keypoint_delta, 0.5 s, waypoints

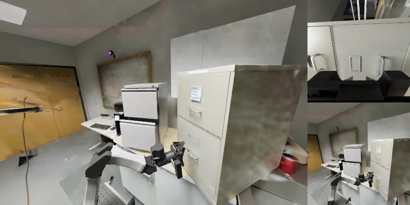R 168 423 542, 95 -12 27, 11 99 3, 42. Camera 730, -1 23 97, 100 5 0

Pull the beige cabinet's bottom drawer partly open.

R520585493496507519493498519
